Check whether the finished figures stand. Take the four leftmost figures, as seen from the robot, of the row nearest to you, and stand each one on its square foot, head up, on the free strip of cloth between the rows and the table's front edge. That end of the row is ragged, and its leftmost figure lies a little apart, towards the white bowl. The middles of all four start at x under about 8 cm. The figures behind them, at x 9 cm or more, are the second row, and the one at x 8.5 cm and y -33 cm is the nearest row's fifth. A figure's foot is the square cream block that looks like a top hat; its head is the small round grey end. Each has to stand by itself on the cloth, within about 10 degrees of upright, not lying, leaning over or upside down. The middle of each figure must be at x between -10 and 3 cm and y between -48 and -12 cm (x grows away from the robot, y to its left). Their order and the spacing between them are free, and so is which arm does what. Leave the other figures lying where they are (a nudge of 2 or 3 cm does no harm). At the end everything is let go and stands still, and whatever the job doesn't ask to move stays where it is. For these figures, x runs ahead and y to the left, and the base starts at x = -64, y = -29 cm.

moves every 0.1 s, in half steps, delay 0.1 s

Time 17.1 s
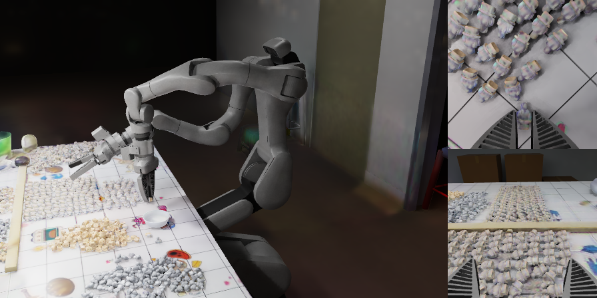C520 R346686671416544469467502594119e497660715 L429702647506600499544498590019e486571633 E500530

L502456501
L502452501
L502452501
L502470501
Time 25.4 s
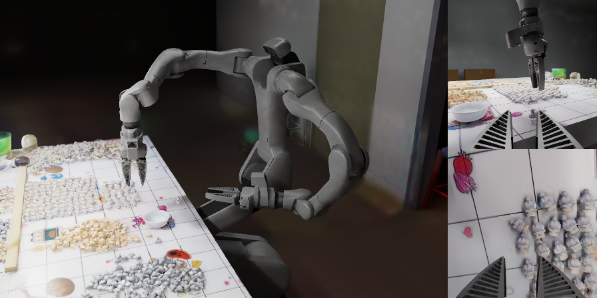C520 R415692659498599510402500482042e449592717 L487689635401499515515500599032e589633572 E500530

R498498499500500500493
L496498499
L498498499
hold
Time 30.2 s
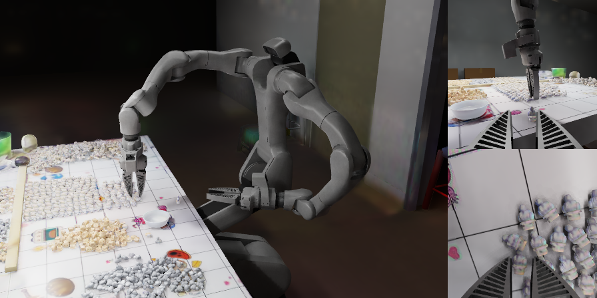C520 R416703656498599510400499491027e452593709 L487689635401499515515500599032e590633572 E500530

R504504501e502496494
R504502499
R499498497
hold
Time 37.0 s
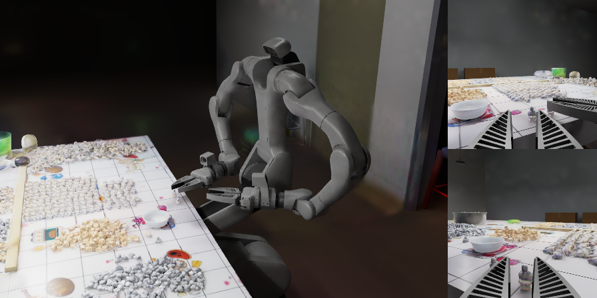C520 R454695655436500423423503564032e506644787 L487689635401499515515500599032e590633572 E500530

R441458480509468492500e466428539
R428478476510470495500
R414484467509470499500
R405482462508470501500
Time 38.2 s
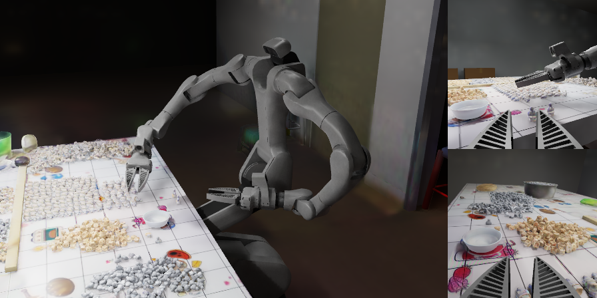C520 R417689638504531405401492494032e471629772 L487689635401499515515500599032e590633572 E500530

R463488485531464527500e440474421
R476494490533466528500
R480496495534466531500
R482492498536466531500
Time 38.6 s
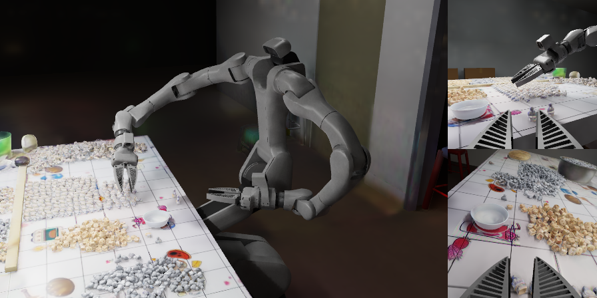C520 R411689637519554418409478464032e460624758 L487689635401499515515500599032e590633572 E500530

R487494502538468532500
R489492501536470531500
R496494505536470531500
R501494509538470532500
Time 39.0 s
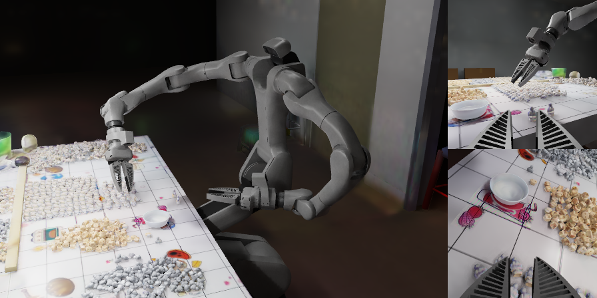C520 R409690639522578441426474438032e452614747 L487689635401499515515500599032e590633572 E500530

R506494513538470532500
R508494513537470534500
R511498518538470532500
R513498519538470532500
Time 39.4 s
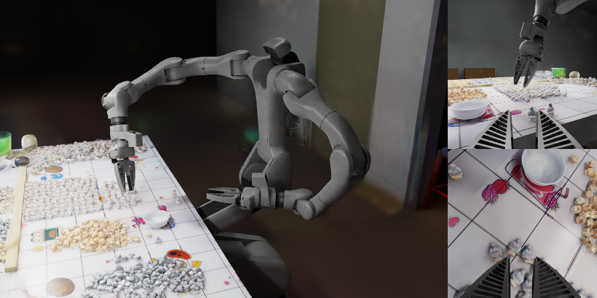C520 R411691643512594469447480418032e449603739 L487689635401499515515500599032e590633572 E500530

R514498520538470532500e491430451
R516498520538470530500e494424443
R506486508529476527500
R503490503521482520500
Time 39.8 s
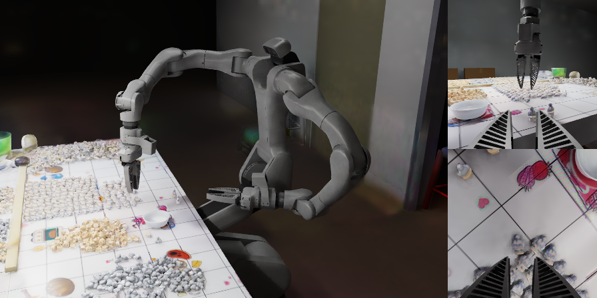C520 R414693649496600496468495405032e447593730 L487689635401499515515500599032e590633572 E500530

R503496505509490510500
R499498504e501478492
R494498504e501480496
R494494498
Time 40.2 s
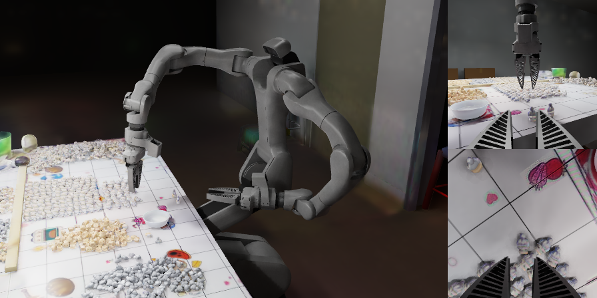C520 R415692650490599502474500403032e447589726 L487689635401499515515500599032e590633572 E500530

R496496499
hold
hold
hold
hold
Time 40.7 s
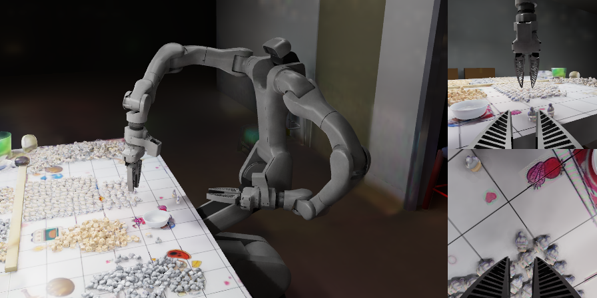C520 R414692649489599502474499403032e447588726 L487689635401499515515500599032e590633572 E500530

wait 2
R511506499500502500495
R520512496500502500495
R525514494500504500500
R525516496e503474484
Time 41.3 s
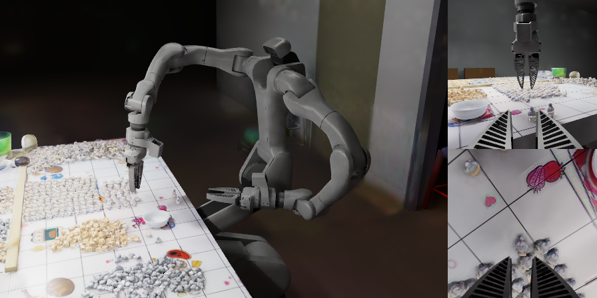C520 R416693649489599502473499404027e448587725 L487689635401499515515500599032e590633572 E500530

R522518497e504470482
R510502489
R511506493502502501500
R511514498
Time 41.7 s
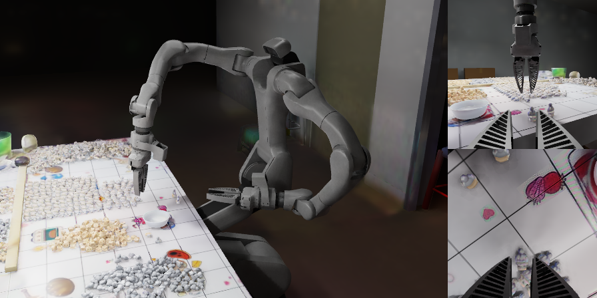C520 R420696648490599502472499404027e448584723 L487689635401499515515500599032e590633572 E500530

R506520500e501492490
R505526504e503490492
R499514497
R499514497
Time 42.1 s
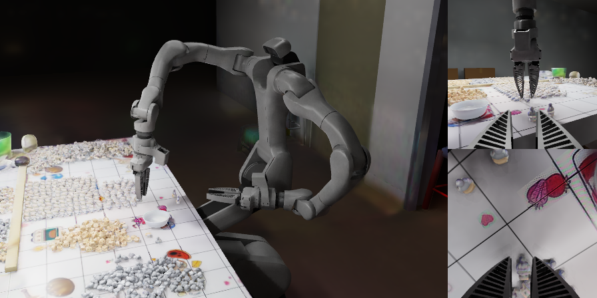C520 R421700648490599503471500404027e448584721 L487689635401499515515500599032e590633572 E500530

R500514500
R502516501
R502514501
R501512503e501492496
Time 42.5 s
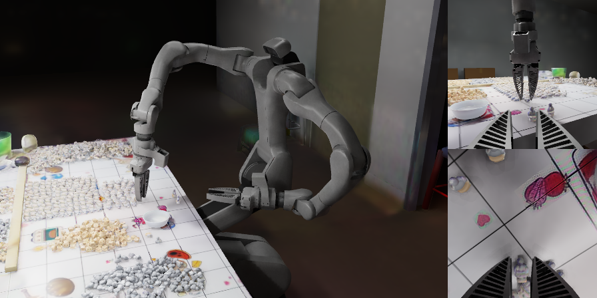C520 R421701647490599503471500404027e448584720 L487689635401499515515500599032e590633572 E500530

R497508503e501488496
R492498499
R489498501
R490500503
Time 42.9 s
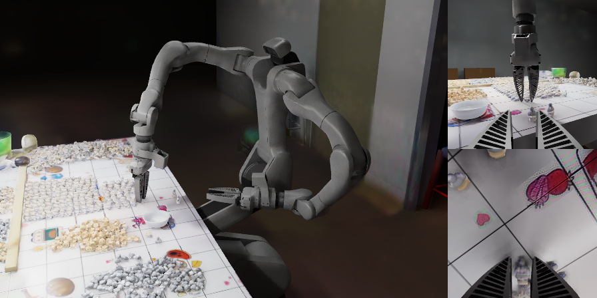C520 R421703648490599503471500404027e449583720 L487689635401499515515500599032e590633572 E500530

R490500503
R490500505
R489504507
R487506506
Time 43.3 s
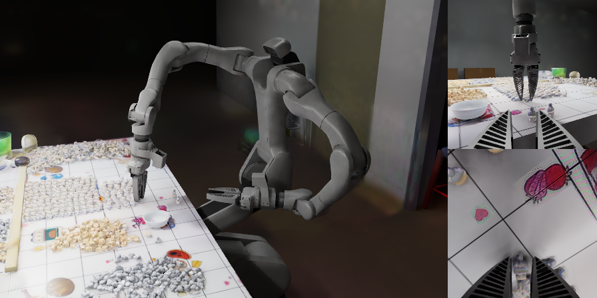C520 R419702648490599503471500404027e449583720 L487689635401499515515500599032e590633572 E500530

R492506506e501494498
R498506506e501492498
hold
hold
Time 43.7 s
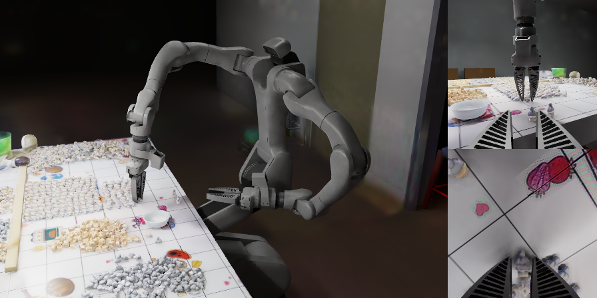C520 R417703649490599503471500404027e449583719 L487689635401499515515500599032e590633572 E500530

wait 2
R500500500500500500495
R500500500500500500495
R500500500500500500495
R500500500500500500495
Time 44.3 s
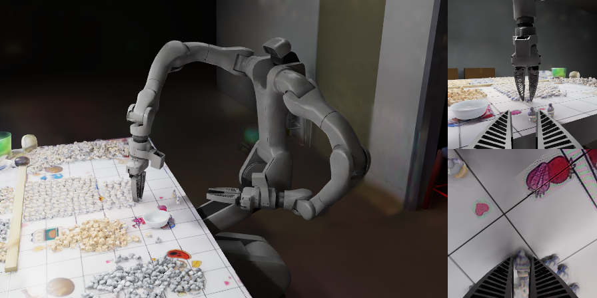C520 R417703649490599503471500404022e449583719 L487689635401499515515500599032e590633572 E500530

R500500500500500500495
R500500500500500500495
R500500500500500500495
R500500500500500500495
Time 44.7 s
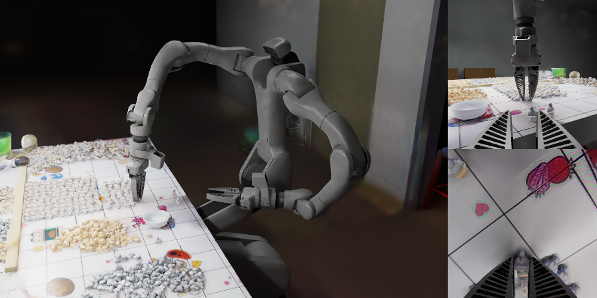C520 R417703649490599503471500404020e449583719 L487689635401499515515500599032e590633572 E500530

R500490500500500500509
R500482500
R502466501
R503456499
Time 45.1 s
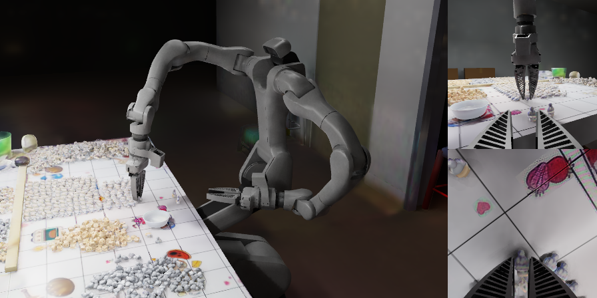C520 R417700649490599504471501404020e449581720 L487689635401499515515500599032e590633572 E500530

R499450496
R499452496
R501470496
R501488496
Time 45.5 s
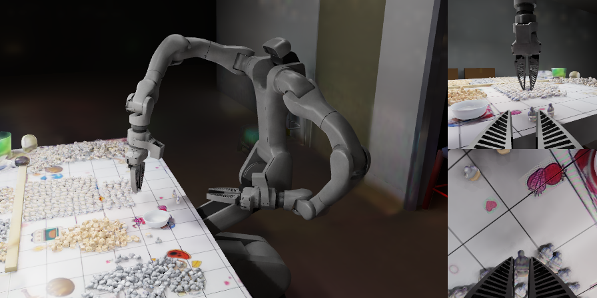C520 R417693649490599504471501404020e449577721 L487689635401499515515500599032e590633572 E500530

R503496497
R503496497e502490501
R503496497
hold
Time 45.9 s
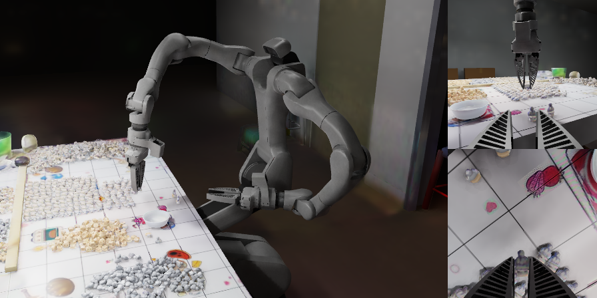C520 R417692649490599503471500404020e449576721 L487689635401499515515500599032e590633572 E500530

hold
hold
R498500499488508498500
R497500497478516497500
R490498503468528494500
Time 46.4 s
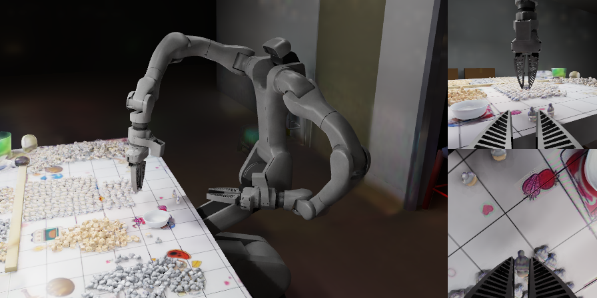C520 R418692648491600498469495405020e449575725 L487689635401499515515500599032e590633572 E500530

R490496503461534491500
R490496505457538490500
R490496505456538492500
R493498508455538489500
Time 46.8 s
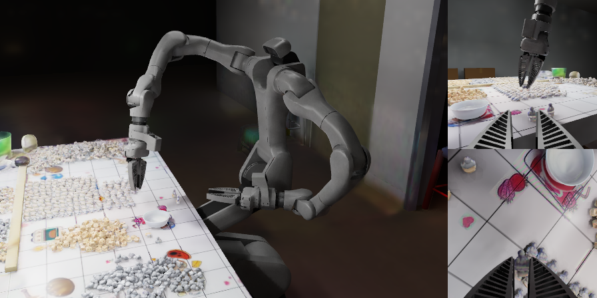C520 R417691646493596471448472419020e449577744 L487689635401499515515500599032e590633572 E500530

R499504515456538487500
R504506518458538488500
R508508520458538488500
R511510523458538488500e562574603
